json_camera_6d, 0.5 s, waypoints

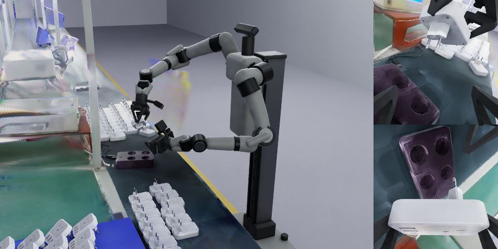R -226 -10 1896, -7 98 -18, -11 -19 -98, 82. L -155 66 1841, -72 -16 68, 65 -51 56, 83. Camera 819, 0 -94 -34
{"right": {"position": [-0.226, -0.010, 1.896], "rotation": [0.992, 0.049, -0.120, -0.109, -0.189, -0.976], "gripper": 0.082}, "left": {"position": [-0.155, 0.066, 1.841], "rotation": [-0.250, -0.847, -0.469, 0.652, -0.505, 0.565], "gripper": 0.083}}

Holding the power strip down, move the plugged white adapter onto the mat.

{"right": {"position": [-0.193, -0.049, 1.905], "rotation": [0.902, -0.331, -0.276, -0.408, -0.448, -0.796], "gripper": 0.041}, "left": {"position": [-0.109, -0.011, 1.884], "rotation": [-0.166, -0.487, -0.858, 0.537, -0.774, 0.335], "gripper": 0.084}}
